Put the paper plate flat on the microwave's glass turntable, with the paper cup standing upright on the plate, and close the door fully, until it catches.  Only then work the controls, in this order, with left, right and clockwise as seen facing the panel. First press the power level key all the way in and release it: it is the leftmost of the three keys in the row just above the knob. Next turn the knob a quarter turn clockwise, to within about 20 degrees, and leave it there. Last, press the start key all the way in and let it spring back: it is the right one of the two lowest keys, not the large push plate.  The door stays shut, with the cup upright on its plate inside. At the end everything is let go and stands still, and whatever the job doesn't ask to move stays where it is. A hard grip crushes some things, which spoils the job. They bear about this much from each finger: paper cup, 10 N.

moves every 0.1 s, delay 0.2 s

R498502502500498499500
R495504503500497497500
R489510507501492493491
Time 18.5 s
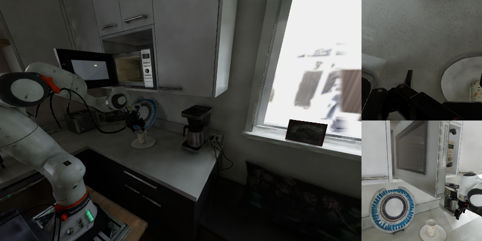C521 R421609473525597507408521532089e362513360

R484514511501488490491
R478520515502483486484
R473523517502481484492
R471525519503479482485
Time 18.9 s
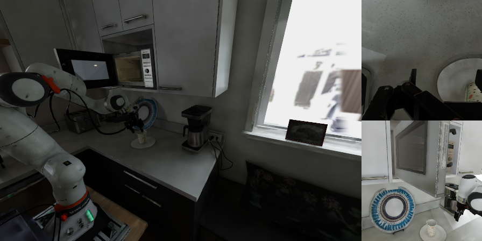C521 R418611475529595509407527525079e362513361

R470526519503479482492
R470526519503479482484
R471526519503479483491
R473525520503478483485
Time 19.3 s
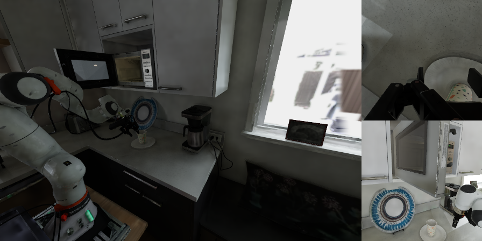C521 R409619480543588517410543506062e360513362

R473526521503478483493
R473526521503478484488
R472526521503479484494
R471526522503479485488
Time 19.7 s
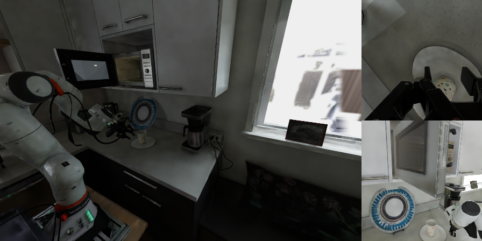C521 R400626485554578530421560487046e358514367

R470526523503479485492
R479518519502485490494
R483515520502487490494
R485511521502488490494
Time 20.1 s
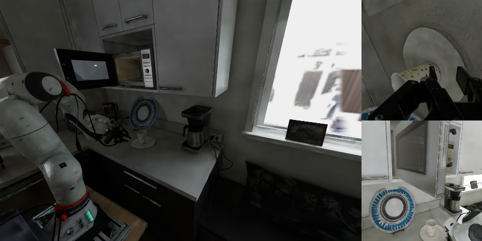C521 R390635490558568545438573470034e360514375

R485511521502488490494
R489508517502492493500
R490507516502493494494
R491506515503493494494
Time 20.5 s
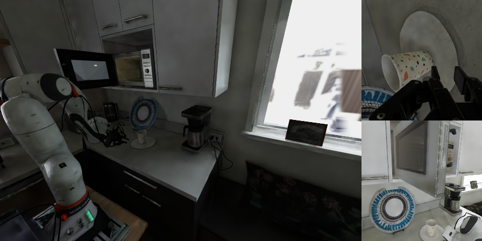C521 R386639493558563552448578464028e363515380

R491505514503493494494
R491505513503494495500
R491504512502495495500
R492501511502496496500
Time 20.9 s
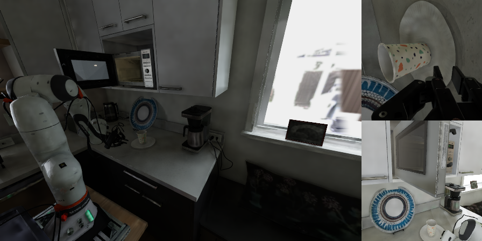C521 R383641495558559556455580461022e365515384

R492501511503496496500
R492501511503495496500
R492501511503496497500
R494500509502497498500
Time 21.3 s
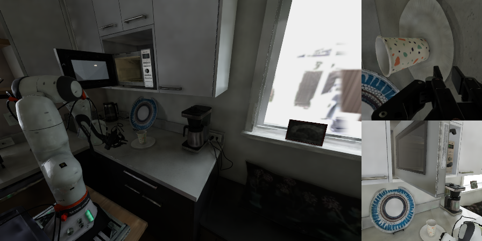C521 R382643496558557559460582459022e367516387

R496498509502498499500
R497497508503499499500
R498496507503499498500
R498496507503499499500
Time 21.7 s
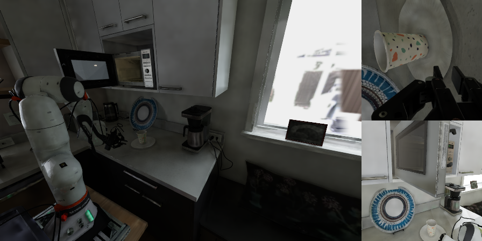C521 R381644497557557560461582458022e368516389

R497497506
R498498504
R499499502
hold
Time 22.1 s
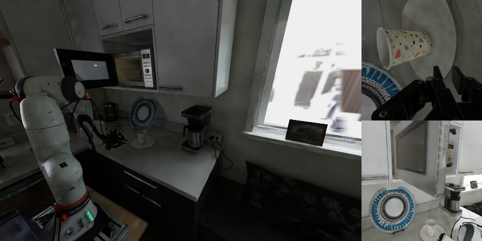C521 R380643499557555561463584460022e368517389

hold
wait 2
R503505499
R506510499
R512521498
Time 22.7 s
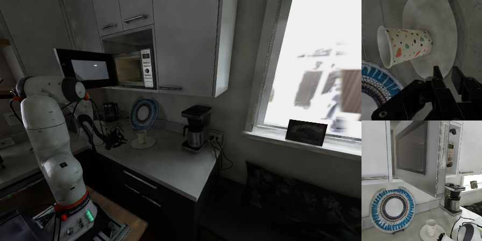C521 R380643499557554562463584460022e368517390

R517530497
R521536497
R522538497
R520533500498502501500
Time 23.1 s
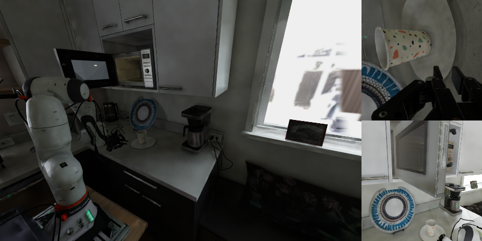C521 R382647499557553563464585461022e371518393

R517525504
R514518507
R512512508
R512509507
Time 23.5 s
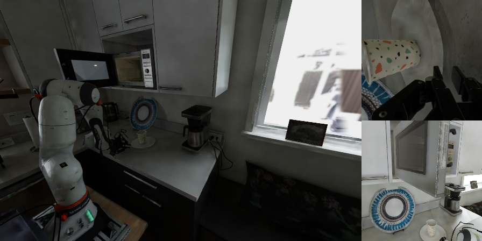C521 R387656500557553562464585461022e378522401

R512508506
R513507505
R513507505
R513506505
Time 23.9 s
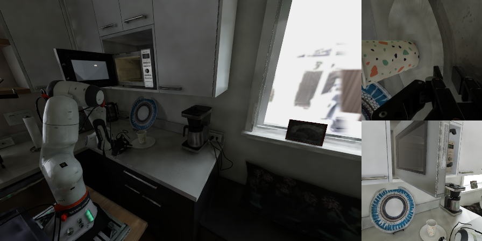C521 R388657502557553562463585461022e380524404

R513506505
R513507504
R513507504
R512507503497500501500
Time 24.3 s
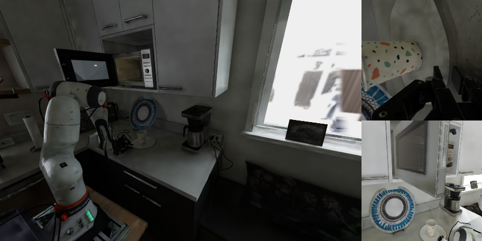C521 R390657504557553563463585462022e381524405

R511507502497500501500
R510507500496500501500
R509507499496500501500
R508507499496500501500
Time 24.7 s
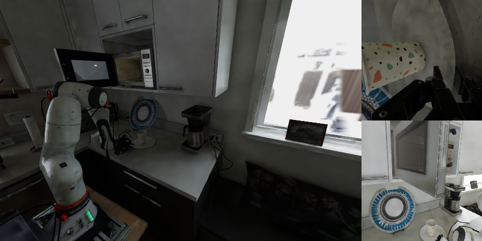C521 R391657506558552563463585463022e383525406

R508507498496499501500
R508507498496499500478
R508508498496499500478
R507506498496500501480
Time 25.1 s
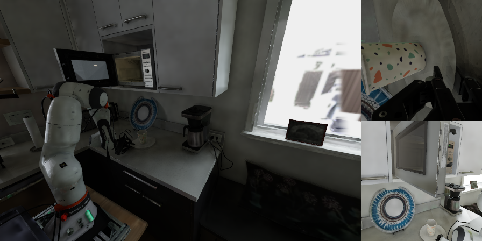C521 R392657506558552563463585463021e383525406

R507502499496500501491
R507498498498500499495
R507495497500500497495
R507488496504500493495
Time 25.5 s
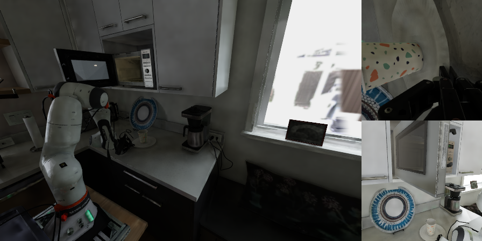C521 R392657507558552563463585464006e383526407

R506481495507500490495
R502477493510500488496
R500475491512500487500
R500478490510499489500
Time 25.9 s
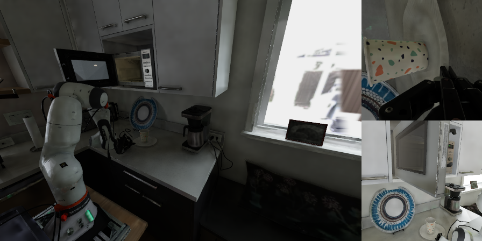C521 R394654509561544566469590468003e382526407

R501481490508499491500
R503487492505500494500
R504492492503500496498
R504495493
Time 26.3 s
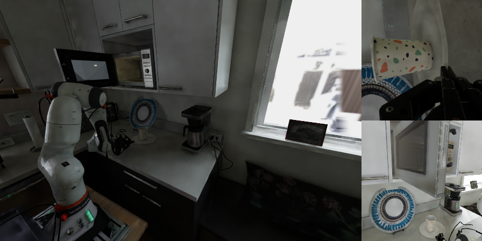C521 R393648508565529570479596479002e380526407

R504497493
R504498493
R504498493
R504498493
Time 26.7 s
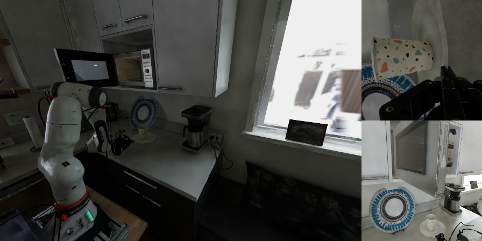C521 R393647508565528571480596481002e380526408

R504497495
R503496497
R503496498
R503497499
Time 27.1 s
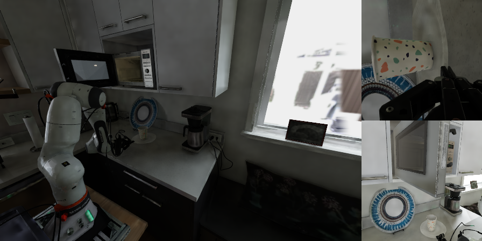C521 R393647507565528571481596480002e380525407

R502499499
hold
R500502500
R500502500
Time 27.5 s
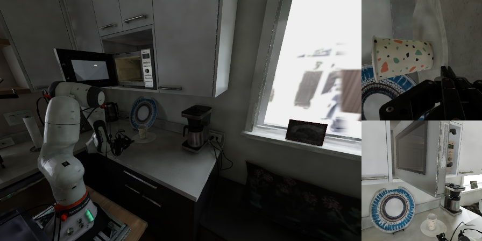C521 R394646506566526571482596481002e379525406

R499502501
R499502501
R499502501
R499502501
R499502501
R499502501
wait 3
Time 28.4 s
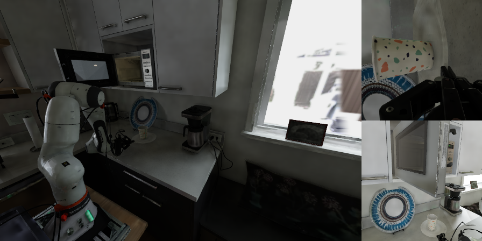C521 R394646506565527571481596480002e379524406

hold
R499496500
R498492499
R495479496501500499499
R491468492502499498499
R485451485502498497499
R479438477502497496499
R475426470502497496499
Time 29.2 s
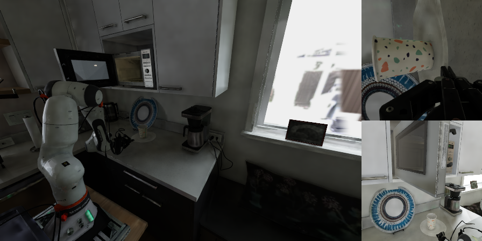C521 R392642507564527572481596481002e375522400

R473418465501496495499
R481435469501497494499
R482434467501497494499
R482436465501497495499
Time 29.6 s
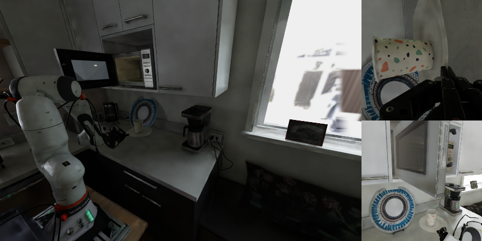C521 R385626503562527574480596481002e364516384

R479431464500497495499
R478424463500497495499
R478420462501497495499
R478420461501497495499
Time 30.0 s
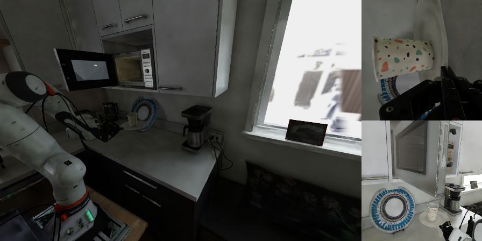C521 R377608497559527577482596481002e351516359

R479423461501497495499
R480427461500497496499
R481431462499497496499
R482434464498497496499
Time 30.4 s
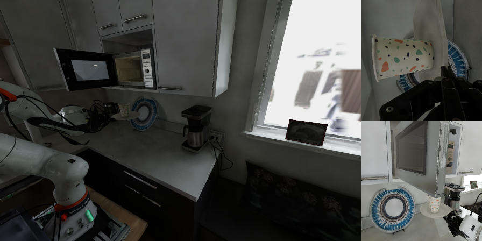C521 R367580488555524580484597482002e347525330

R484436469497497496499
R488437473497498496499
R493436482496500496499
R495434489496501496499
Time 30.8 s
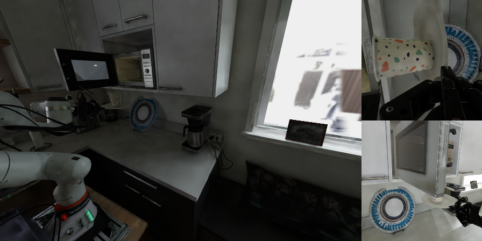C521 R358557479549522584485597484002e354533314

R498433498495502497499
R500433505494502497499
R501434510493502497499
R500437514493502497499
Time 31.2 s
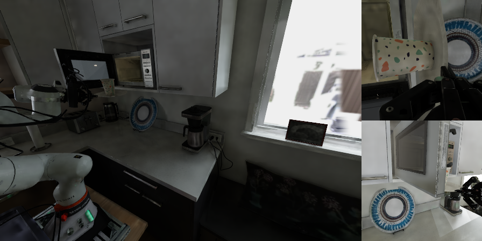C521 R355536476548519586486598486002e360536309

R499448516492502498499
R498458518492502498499
R499474517491502498499
R499486516491502498499
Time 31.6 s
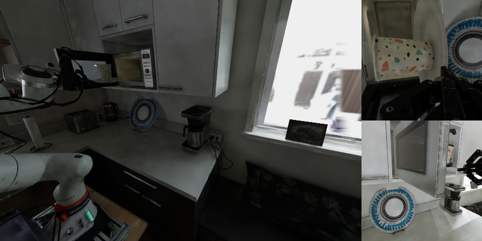C521 R355512476547518586487598487002e362533312

R500499514492502498499
R500507511492502498499
R501512509492502499499
R501514508492502499499
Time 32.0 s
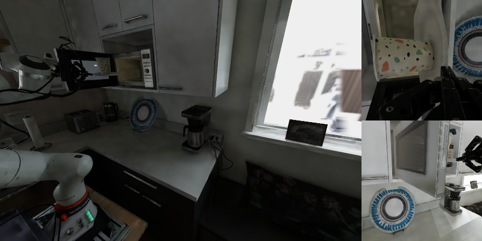C521 R354503478547518587487598486002e363530316

R502514507492502498499
R502514507492502498499
R501512506494502499499
R500508505496502499499
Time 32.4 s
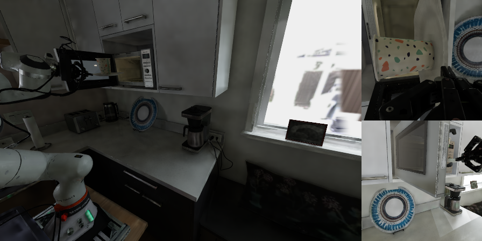C521 R354504478547520586488598484002e363529317

R499503503
hold
R499499498
R499499497
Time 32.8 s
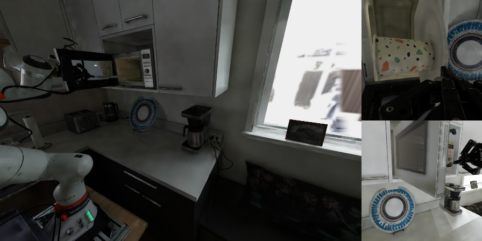C521 R355507481548524584488597479002e364527319

R500499497
R501499497
R502499498
R503500498
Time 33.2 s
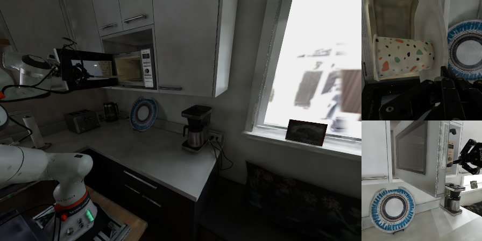C521 R354507480549524584489597479002e363527319

R503500498
R502500499
R502501499
R502502499
R501502500
R501502500
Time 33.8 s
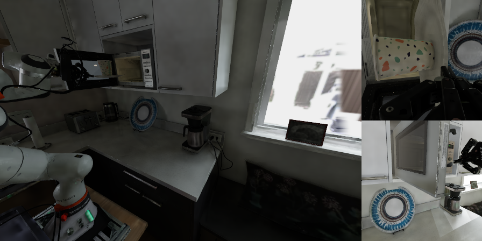C521 R354506480549523584489597480002e363527319

R500502500
hold
hold
hold
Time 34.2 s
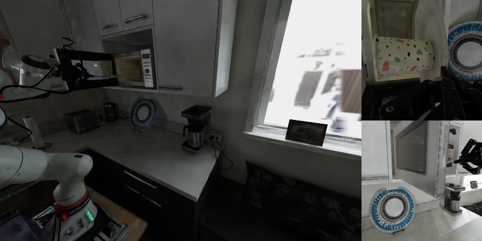C521 R355507480549523584489597479002e363527319

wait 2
R502500508
R506500515
R512500528
R516500541
R518499546
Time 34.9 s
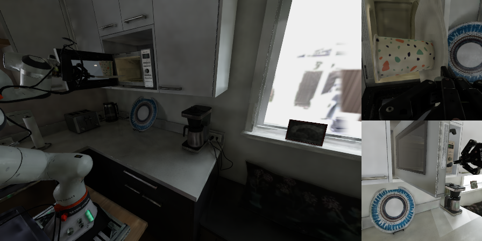C521 R356507480550523583488597480002e362527319

R520496552501498499499
R520494555502498499499
R521492557502498498499
R515492546502498498499
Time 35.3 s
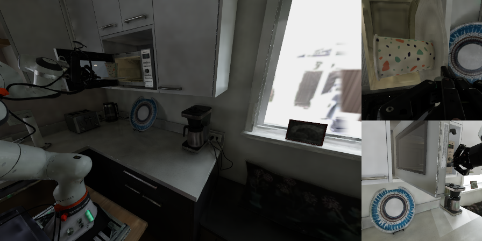C521 R361509490550524583487597479002e360524325

R515492547502498498499
R515492548502498498499
R518492552502498498499
R514492544502498498499
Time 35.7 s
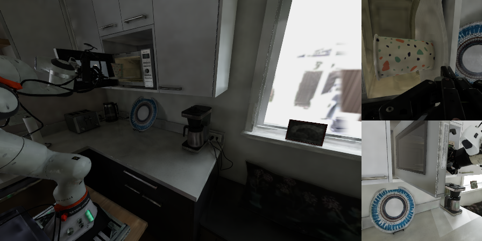C521 R367510501550524583488597480002e359519335

R515493547502498498499
R516493549502498498499
R518493553502498498499
R515494545502498498499
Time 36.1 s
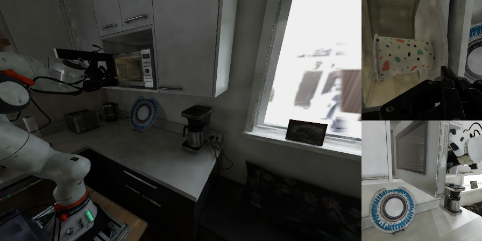C521 R372510511550523583488597480002e359516344

R516495548502498498499
R517495550502498498499
R519495553502498498499
R515495545502497498499
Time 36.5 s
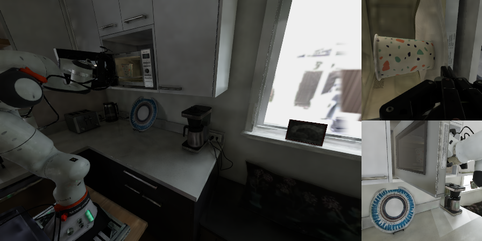C521 R378510523550523583488597481002e361514355

R515496548502497498499
R517496550502497498499
R519496554501498498499
R515497546501498498499
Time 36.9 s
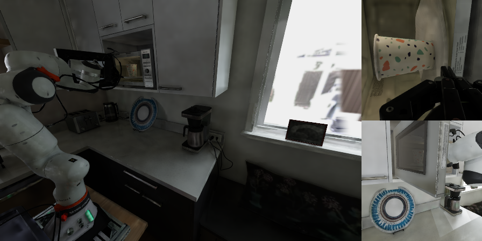C521 R383510532550523584488597481001e363513364

R515498547501498498499
R514498545500497497499
R514498544500497497499
R512498539500497496499
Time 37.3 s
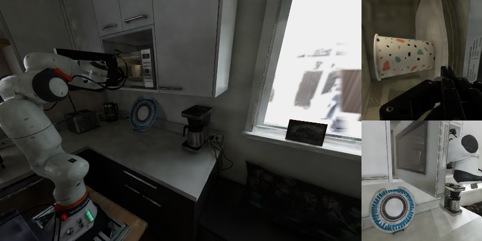C521 R388511542550524583486597481001e366513374

R510500535498497497499
R507501531497497498499
R505502527496497499499
R504502524496497499499
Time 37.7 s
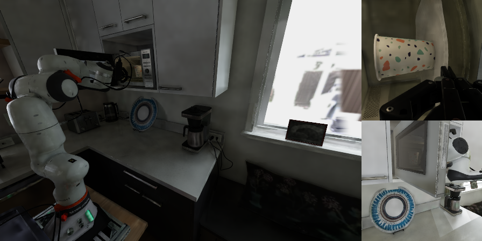C521 R393512550550524583486597480001e369515382

R503502520496498499499
R503504517493498501499
R502506516490499503499
R502507514490499502499
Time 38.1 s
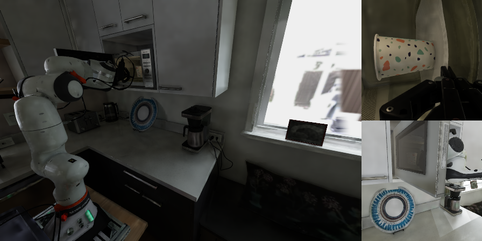C521 R394512554548528583484596477002e370516386

R501511513488500503499
R498516512487500504499
R497517512487500504499
R496517511488499503498
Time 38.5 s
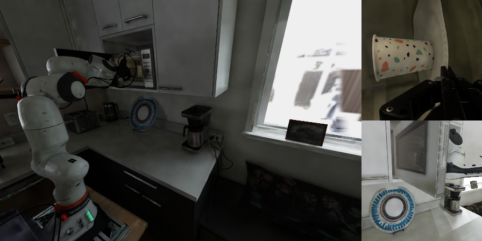C521 R396511555546536581479593470002e371516389

R496518511490499502498
R495520511492499501498
R495522511493500500517
R495522510494500500517
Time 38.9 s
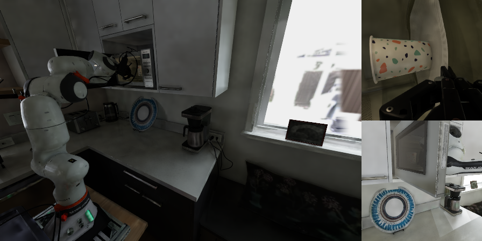C521 R396510555545541580477591466002e371517390

R494521510494499500516
R495510509497499499507
R497503505
R498503503
